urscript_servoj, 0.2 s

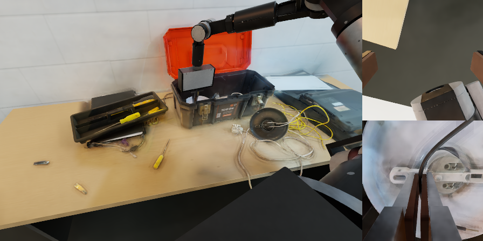R joints 27 72 -46 -65 131 71 40, 642 -402 74, 0 0 -100, -18 -98 0, 2. L joints -7 68 -55 -92 -105 148 9, 493 462 278, 0 1 -100, -100 0 0, 74. Torso joints 406. Base. Head -30 42. Camera 121 -31 539, 64 -37 -67, -50 -87 0
servoj([0.4642, 1.2632, -0.7976, -1.1354, 2.2796, 1.2470, 0.7021]) # right
rq_move(247) # right
servoj([-0.1242, 1.1827, -0.9610, -1.6033, -1.8328, 2.5745, 0.1485]) # left
rq_move(0) # left
set_torso([0.406])
set_base([0.000, 0.000, 0.0000])
set_head([-0.5237, 0.7319])

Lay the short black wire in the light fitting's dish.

servoj([0.4619, 1.2698, -0.7991, -1.1303, 2.2790, 1.2526, 0.7030]) # right
rq_move(210) # right
set_base([0.000, 0.000, -0.0001])
